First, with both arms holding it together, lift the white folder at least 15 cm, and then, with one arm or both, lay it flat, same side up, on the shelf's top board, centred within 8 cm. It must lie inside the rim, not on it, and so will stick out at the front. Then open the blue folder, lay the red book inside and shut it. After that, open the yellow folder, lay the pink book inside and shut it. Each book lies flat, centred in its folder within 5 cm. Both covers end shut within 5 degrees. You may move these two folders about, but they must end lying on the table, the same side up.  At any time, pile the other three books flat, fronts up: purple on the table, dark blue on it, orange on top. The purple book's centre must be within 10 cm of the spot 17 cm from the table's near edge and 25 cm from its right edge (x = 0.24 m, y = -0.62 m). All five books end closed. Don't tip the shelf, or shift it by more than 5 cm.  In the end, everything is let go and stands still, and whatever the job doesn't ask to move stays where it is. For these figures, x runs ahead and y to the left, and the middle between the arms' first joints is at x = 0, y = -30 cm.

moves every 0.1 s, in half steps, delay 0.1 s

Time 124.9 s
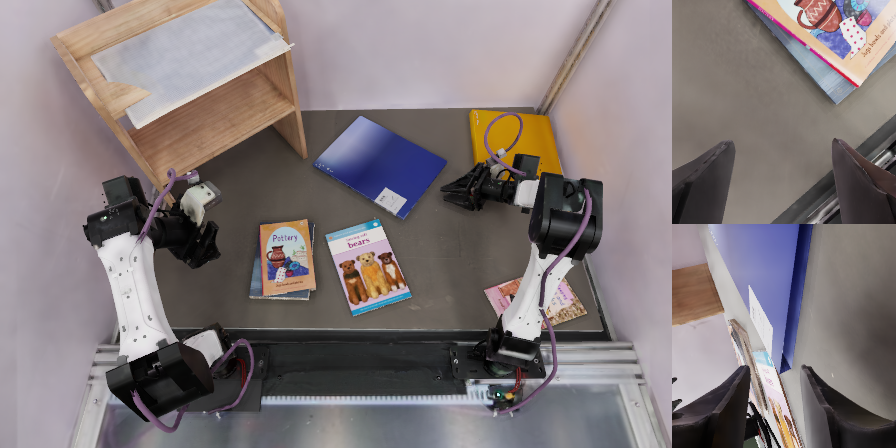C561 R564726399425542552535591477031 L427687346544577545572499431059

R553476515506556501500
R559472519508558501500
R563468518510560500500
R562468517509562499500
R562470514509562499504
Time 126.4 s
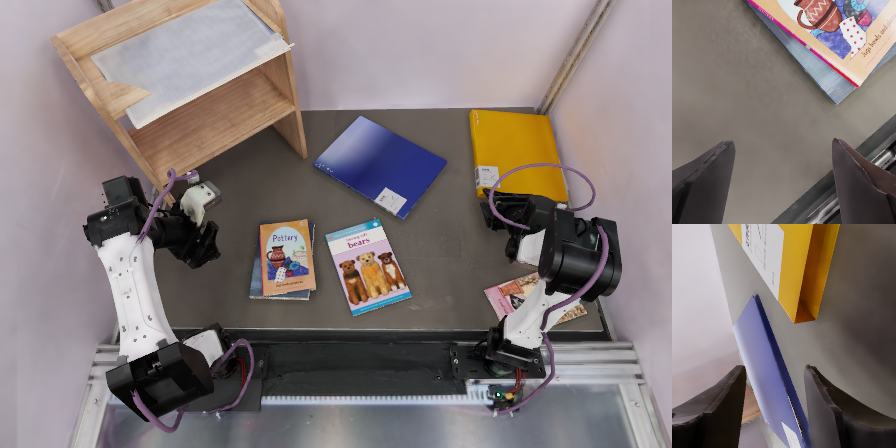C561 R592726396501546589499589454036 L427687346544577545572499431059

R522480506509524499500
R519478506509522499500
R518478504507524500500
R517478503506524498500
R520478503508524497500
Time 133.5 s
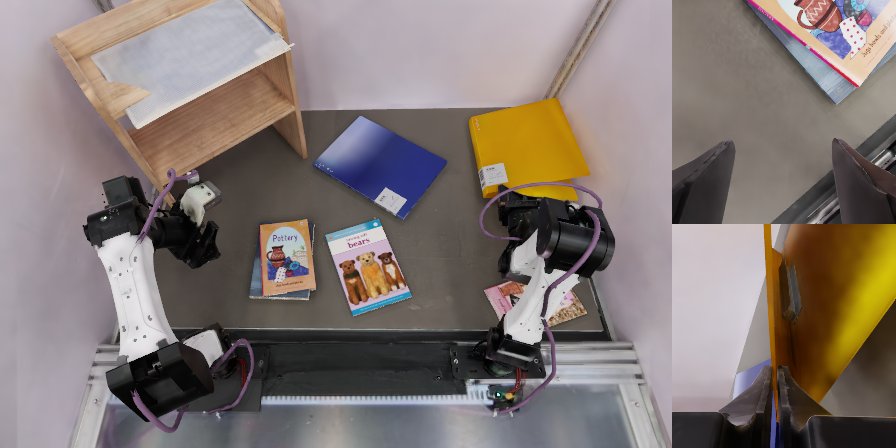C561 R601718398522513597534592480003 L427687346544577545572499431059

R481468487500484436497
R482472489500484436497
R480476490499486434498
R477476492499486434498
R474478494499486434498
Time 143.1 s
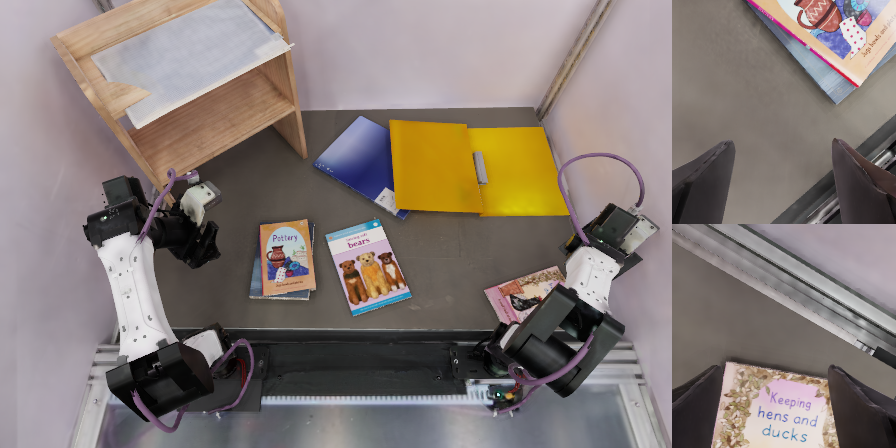C561 R638718342561574528547495412067 L427687346544577545572499431059

R498540460498522511500
R499536461497520510500
R497536462499520508500
R498532467498516507500
R499528471496512505500
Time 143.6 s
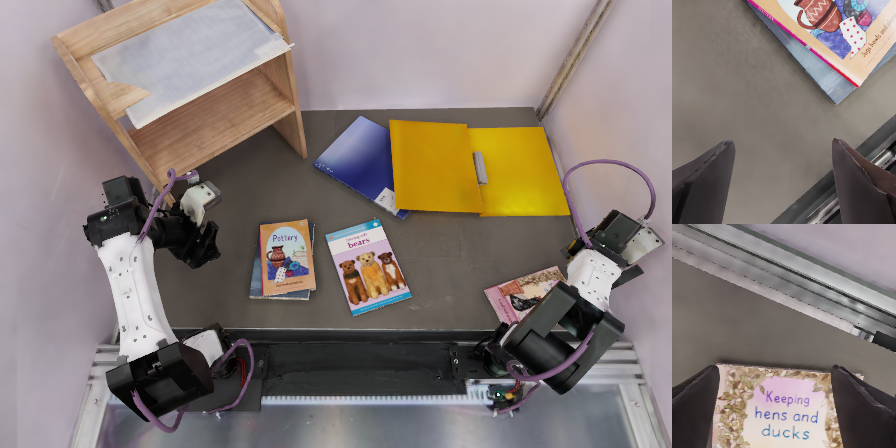C561 R638721338561576523537499407069 L427687346544577545572499431059

R499522476495508504500
R499520478495506504500
R500520480495506504500
R499520478495506504500
R498516484495504504500
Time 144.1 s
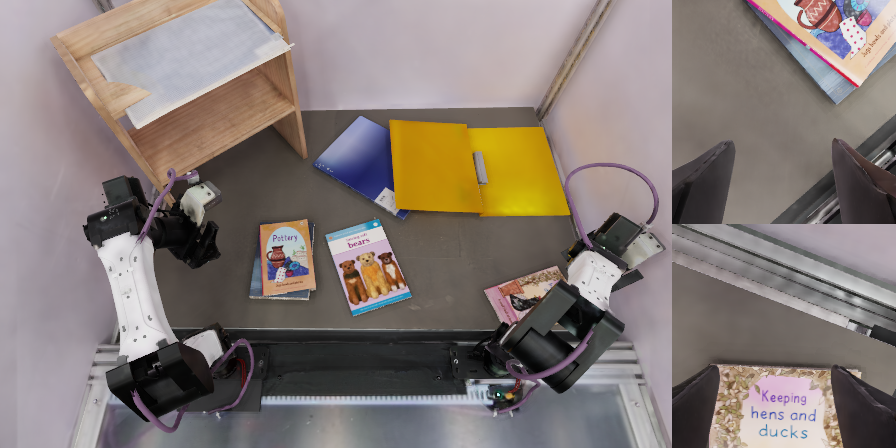C561 R638723337560577521534499406069 L427687346544577545572499431059

R497510490
R499502496
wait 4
R510518497500502500500
R519532499
R526542498500504500500
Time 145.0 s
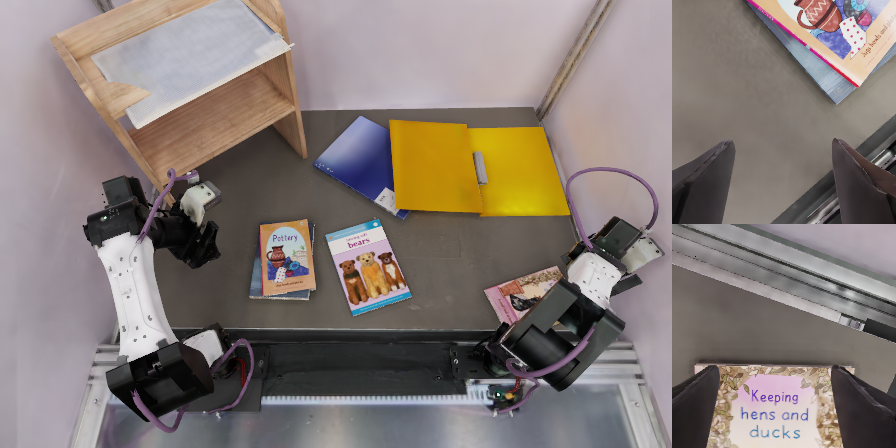C561 R639726335560578518532498405069 L427687346544577545572499431059

R522528506
R519516513505498494500
R516510515507496492500
R512514513505496494500
R510510510502496496500
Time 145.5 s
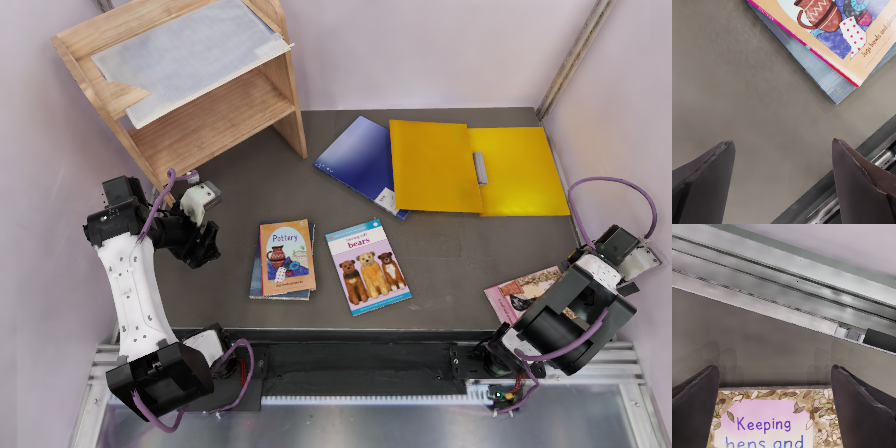C561 R641733333560579516528497404069 L427687346544577545572499431059

R508508511502496496500
R507508510502496496500
R506512508503496498500
R505516506
R504510509
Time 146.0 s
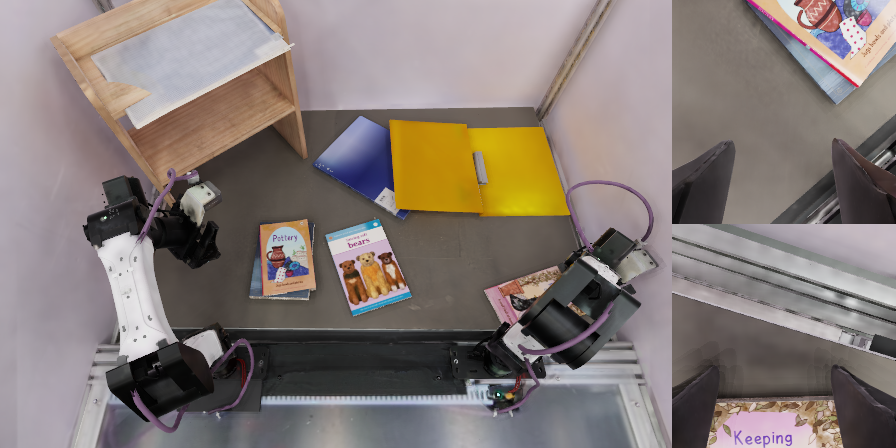C561 R641736334560579516528498404069 L427687346544577545572499431059

R504504509503494498500
R499504506
R498504504
R496504505
R495504504
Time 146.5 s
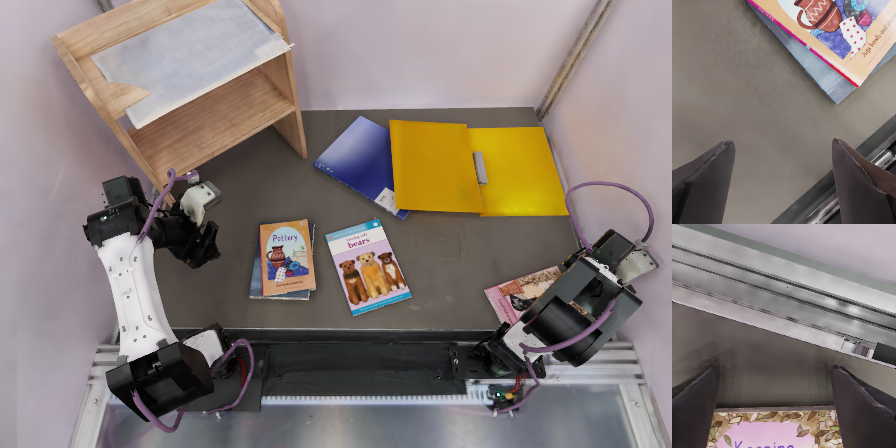C561 R642736334561577517528499404069 L427687346544577545572499431059

R495504504
R495504504
R495504504
R496504501
R496504501
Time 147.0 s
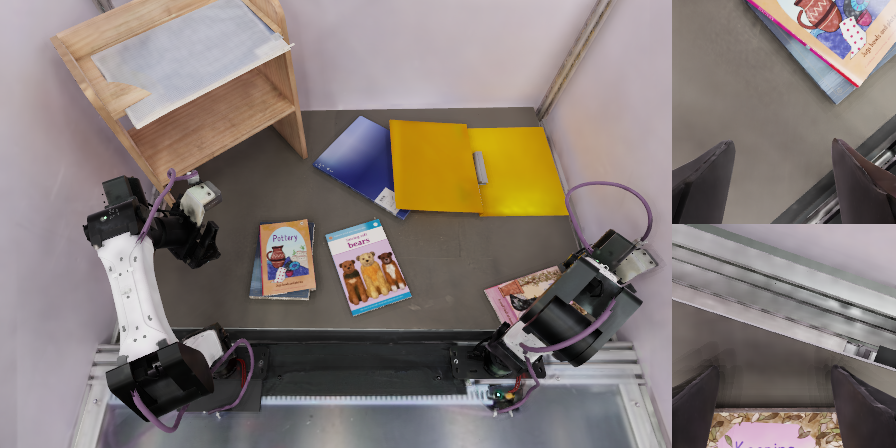C561 R642736335561577518530499405069 L427687346544577545572499431059

R497504500
R496504498
R496504498
R498504497
R498504497
R498504497
R496504498
R496502498
R496496498
R498488497
R488490494497502502500
R477492489496502505500
R469492485496506505500
R466492480496510505500
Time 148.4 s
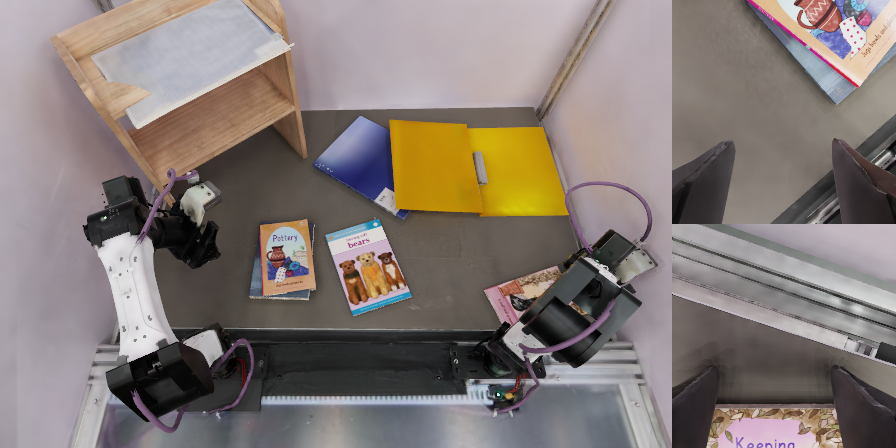C561 R641736334560578518530499405069 L427687346544577545572499431059

R463492480498512504500
R465492479497516502500
R464492474498520501500
R461494474497522502500
R446496467497526502500
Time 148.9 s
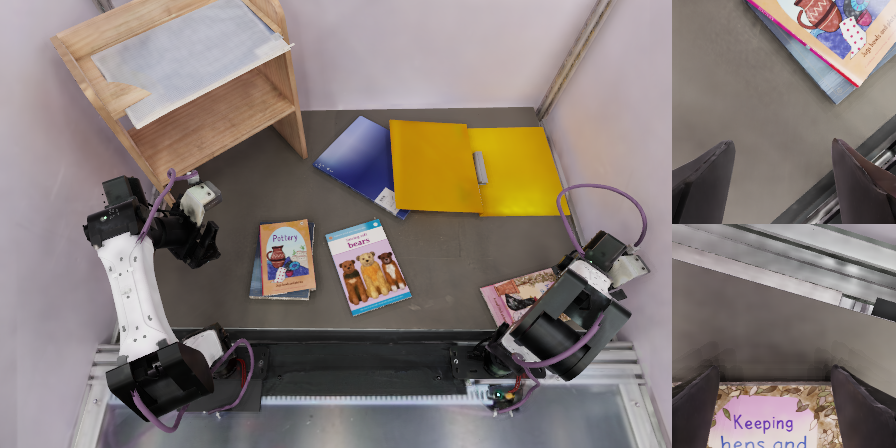C561 R635736331558580514525499403069 L427687346544577545572499431059

R434496464496530505500
R423496462496532505500
R419496460498534507500
R420498465496532505500
R420498465496532505500
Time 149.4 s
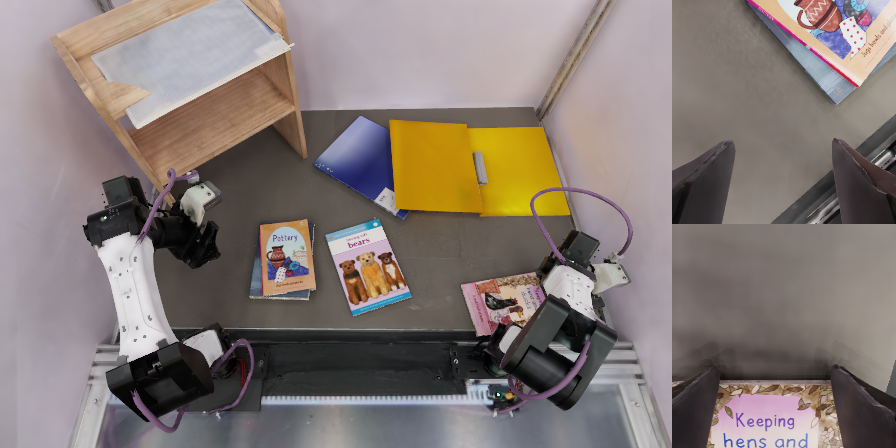C561 R621736328556583507513499401069 L427687346544577545572499431059

R420498469496528505500
R423496472496528505500
R425494478497524502500
R421494483498522504500
R417494489498516507500
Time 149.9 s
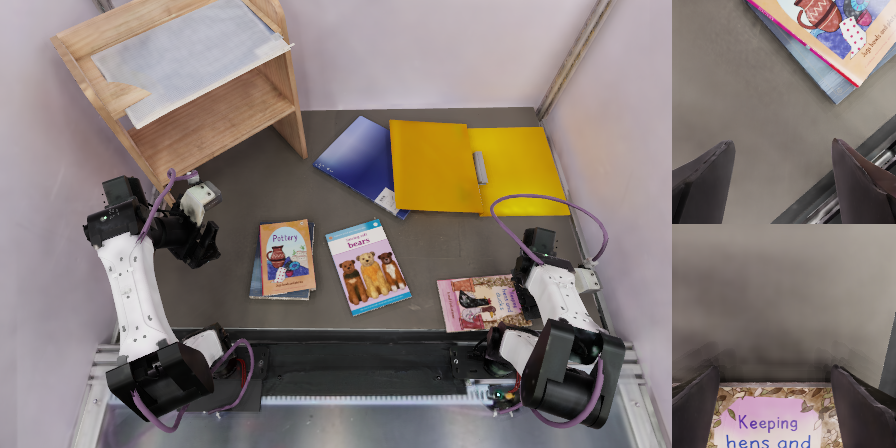C561 R605736327554584503507499400069 L427687346544577545572499431059

R421492493500514507500
R420492499500512507500
R418492503501508509500
R415492513501500512500
R417492521502494516500
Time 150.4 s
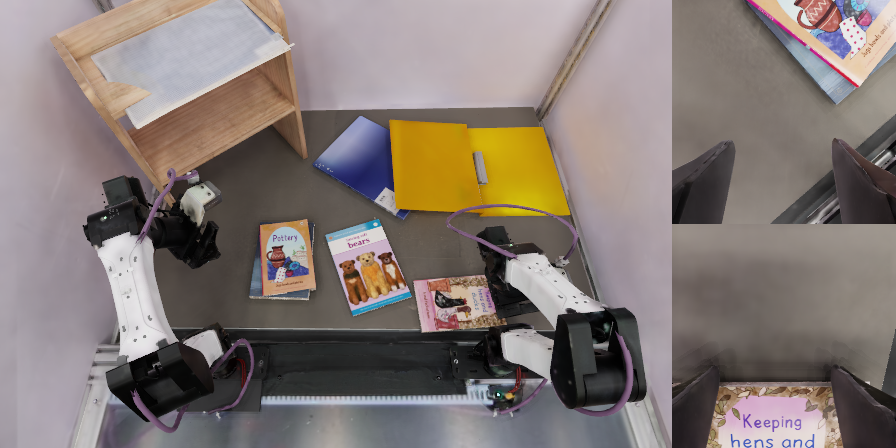C561 R593736328553585503507498400069 L427687346544577545572499431059

R430494516502496516500
R443496510502500516500
R449498505502502516500
R452498505502502516500
R454496504502502513500
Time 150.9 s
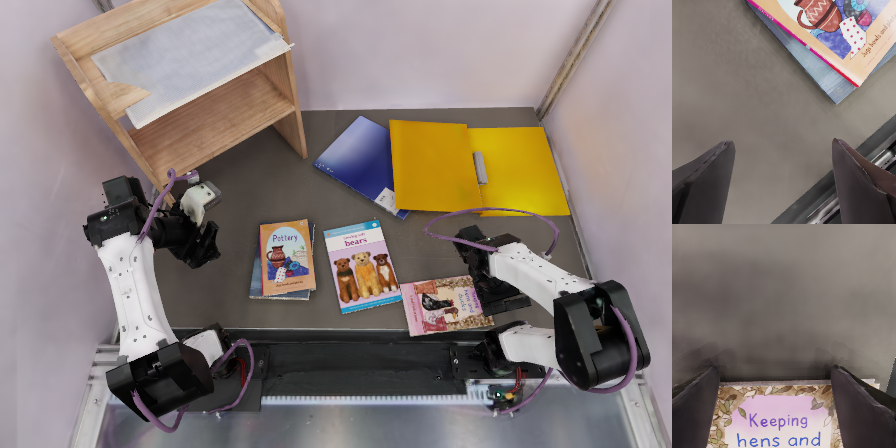C561 R585736329553585503510497401069 L427687346544577545572499431059

R456496505502502513500
R472468506502502513500
R488440507502502513500
R501414509502502513500
R511418509503500508500
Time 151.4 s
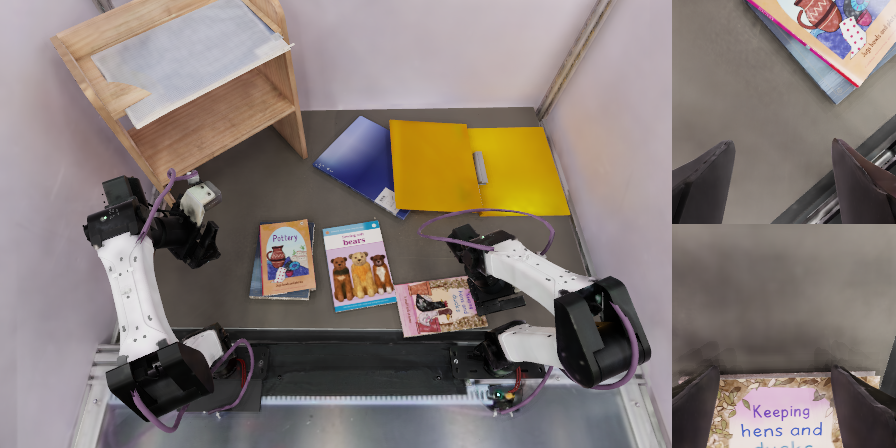C561 R581733330548588503510498401069 L427687346544577545572499431059

R506430498495482496500
R493444488486464488500
R482450489484450485500
R481450494484446482500
R486454495487446479500
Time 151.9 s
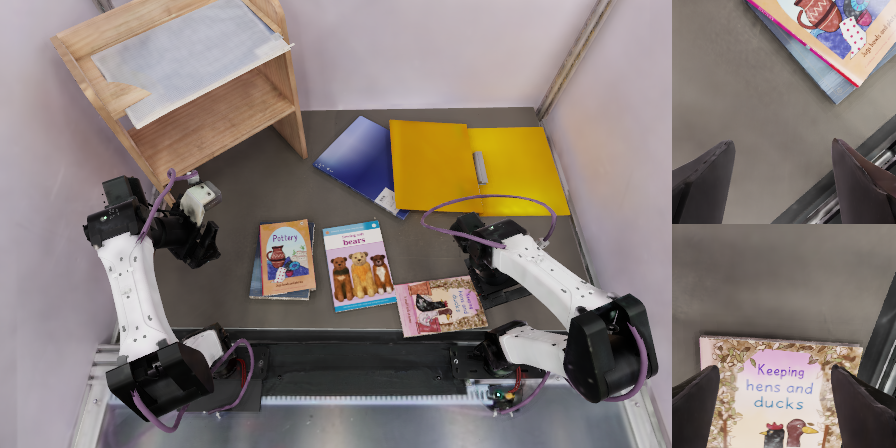C561 R579725330546589505523494403069 L427687346544577545572499431059

R490454497488446477500
R492454499491446477496
R493454500492446476500
R492456503494444475495
R492456503494444475500
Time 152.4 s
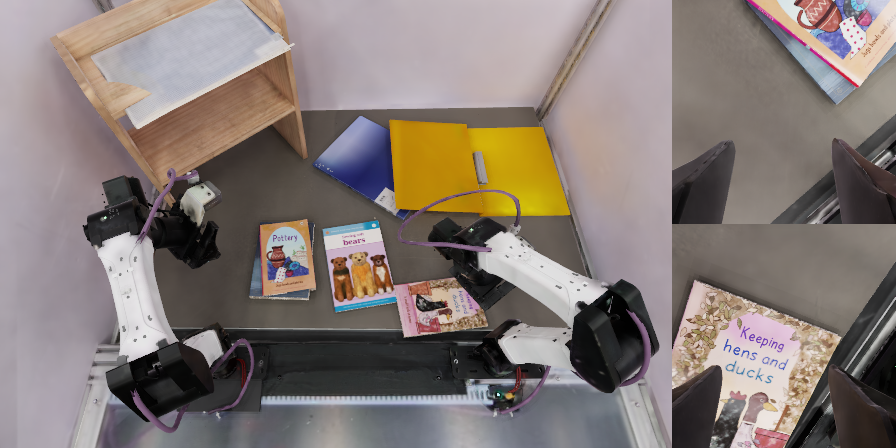C561 R573721327550586513555480419065 L427687346544577545572499431059

R494456505496444474500 L506520515484496502500
R492458506496444474500 L512542533471490504500
R492458506498444474500 L522556553460482510500
R492460506498446474500 L524560567456474515500
R497462510502460479500 L510540555472474516500
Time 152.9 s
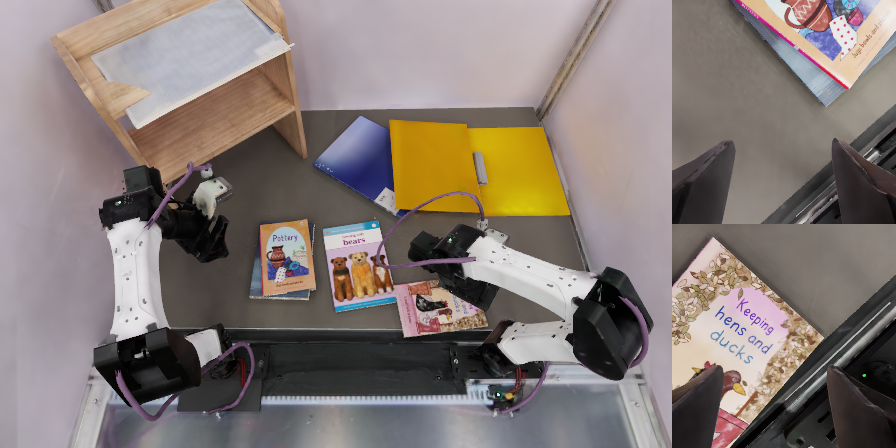C561 R570719325553582523574469440064 L431694350544584533572488432059

R498464511503464480500 L512524561483470520500
R497464512504464482500 L518518566488468524500
R494464512504462482500 L530520568487472522500
R491464511504462482495 L541528569487470522500
R492464513504462482495 L541528566491468524500
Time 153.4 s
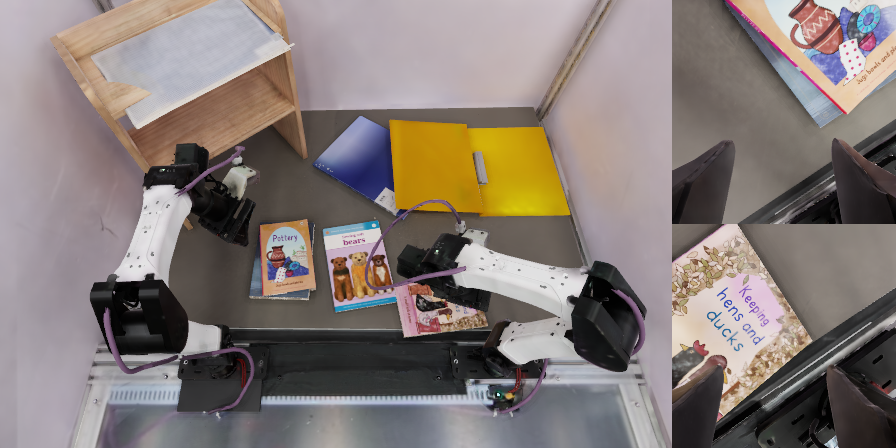C561 R568717324553579531582460459063 L437702359532593520581484443059

R491464511504460482500 L552524571494468526500
R495466514507470485500 L535514558500474520500
R493466515508470487500 L539512553504472519500
R492468513508468484500 L545510551507472520500
R488466514508462484500 L564512557507472522500
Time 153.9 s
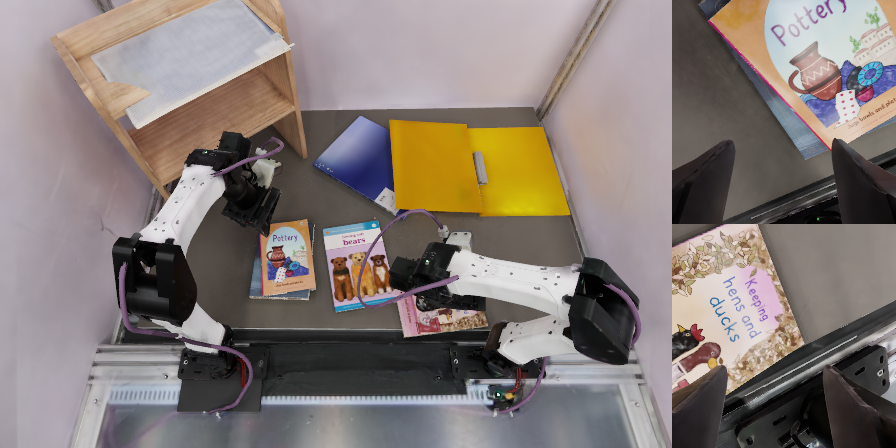C561 R565717323552576539585453477060 L447708367518597516589491456059

R491468514508470487500 L553512548507478517500
R491468514508470487500 L550514545507476517500
R491468514509468486500 L552510541510474517500
R487468512508462484500 L571510547514474519500
R489468513509470486500 L559508536513480515500
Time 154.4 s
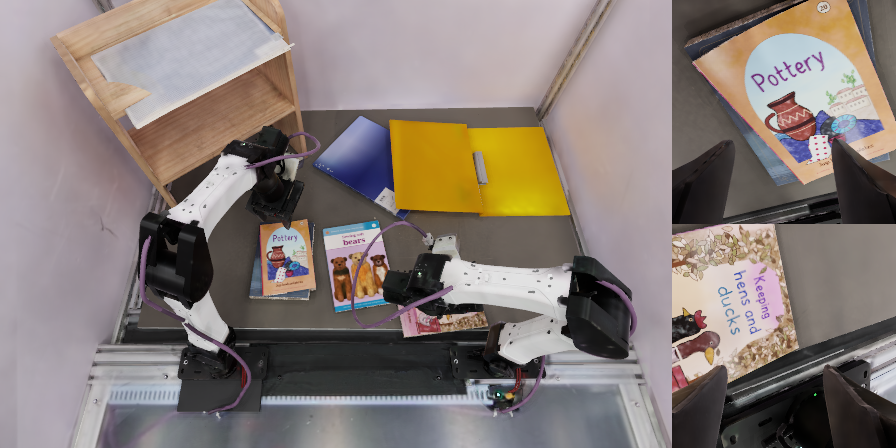C561 R563716322550574545585448492060 L459712373508598517593498463059

R491468514509470486500 L558508532515478514500
R489470513509470486500 L559506534518476514500
R484470512508464484500 L576506539521474515500
R488470514509470489500 L564506530517482513500
R488470514511470487495 L562508524518480511500
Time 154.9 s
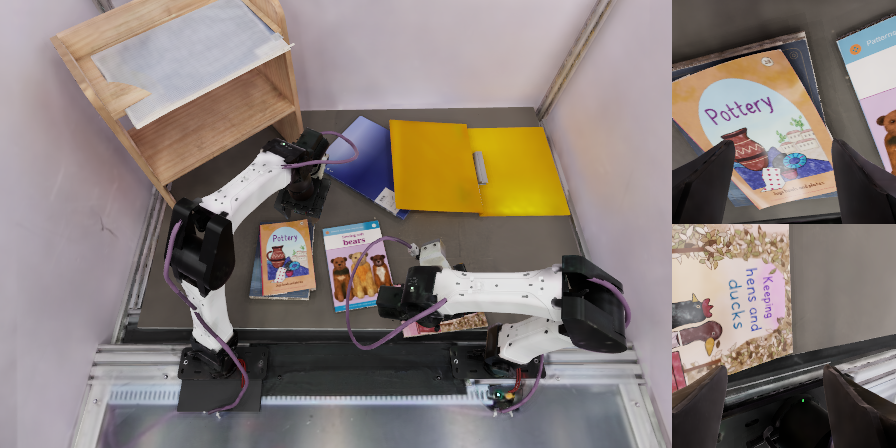C561 R561716321547571552581442507060 L473715376500598521596506471059

R487470512511468487495 L561504522521478512500
R483472510511462485500 L577504523524476512500
R485474511511470487500 L565502517520482510500
R487474512511470487500 L563504511520482510500
R485476511511468487500 L558502507523480511500
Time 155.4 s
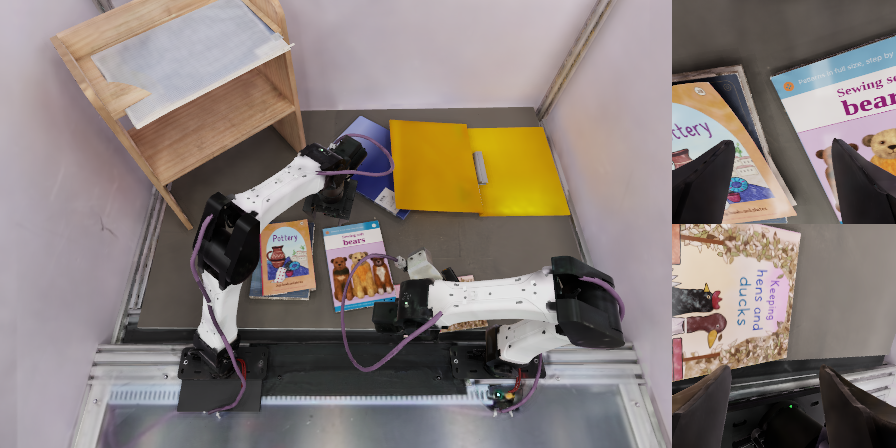C561 R559715320542569559575437520055 L487718378494596527597512479059

R481476509511462485500 L573502508525478511500
R485478511511470487500 L557502503521484509500
R485478511512470486500 L558502497521484509500
R484480509513468488500 L555500497523482508500
R480482507512462486500 L570498498529480506500
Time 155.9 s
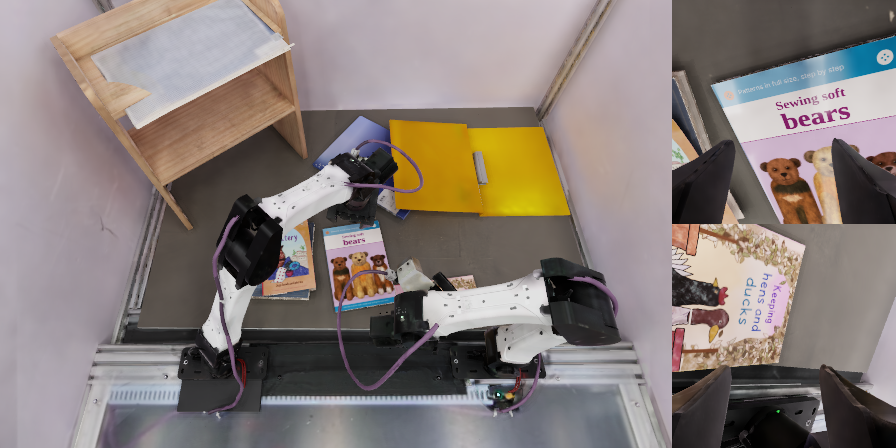C561 R557715319537566565565431532055 L501720377490593536598516488059

R484482509512468489500 L556500496524484505500
R484482509512470489500 L556502489524484505500
R480482507513466491500 L555500490525482504500
R476484505513462488500 L569498489530482503500
R480484507513468491500 L552498489525486504500
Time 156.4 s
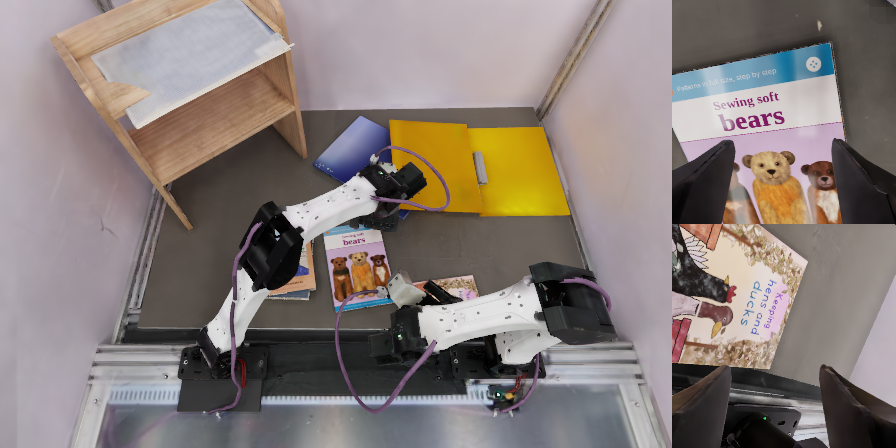C561 R555715317531563571554427541055 L514722374488589543599515495059

R479484508513470491495 L553498481527488503500
R476486505513468491495 L549496479528486502500
R474486502515462489500 L562494480532484499500
R478486504514468492500 L550494483527488500500
R478484504514468492500 L549496476529488499500
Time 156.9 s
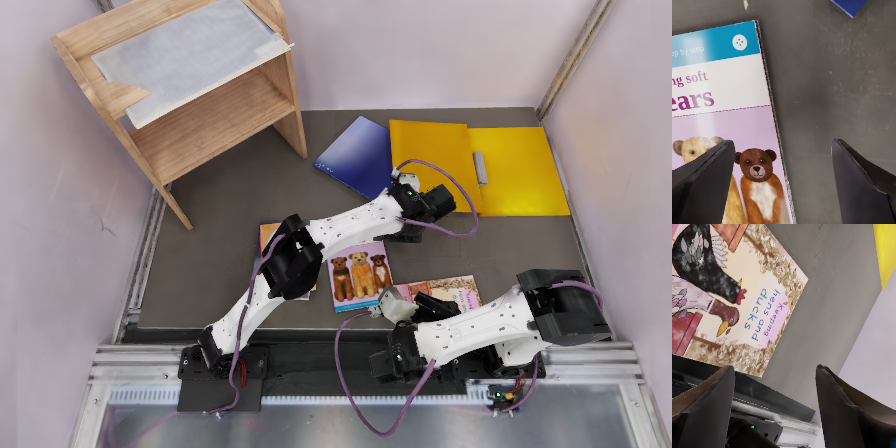C561 R552716316523560576541423549050 L528723367489585552599513500059

R475484503514468492500 L546494474529486499500
R473486500513464491500 L554490475532486496500
R474486502512470493500 L548490477529488496500
R475486503514472495500 L534492475526490498500
R477484502513474498500 L523488483524490499500
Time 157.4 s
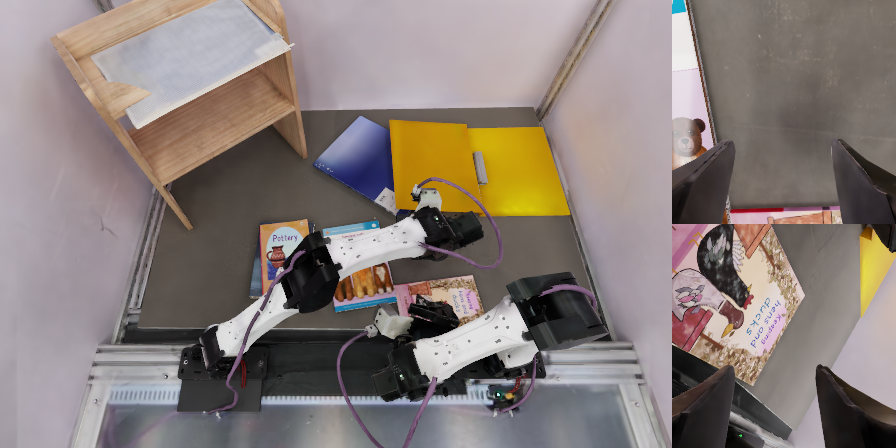C561 R550717314515557581526419553050 L540725358491580560600508505059

R478484504513474498500 L521484492525490497500
R478484504512478499500 L520486490523492498500
R479484505512480499500 L516488491522494499500
R481484504512482499500 L512488493520494500500
R481482504513482501500 L510488497520494500500
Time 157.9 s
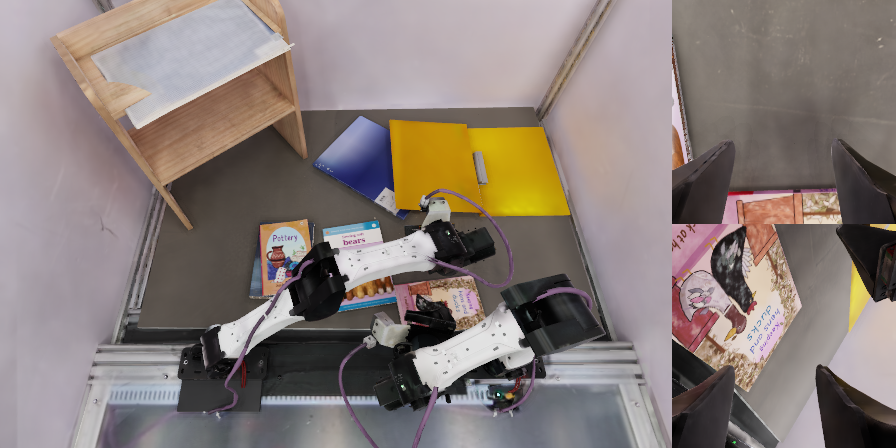C561 R549718313510556582519418553050 L545725355492577564600503508059

R482482506511484502500 L509486499518494501500
R482482506511484502500 L509488499518496501500
R484482505511484502500 L509488496518496501500
R484482505511486502500 L503488498518496504500
R485482506510488503500 L500488503515496504500
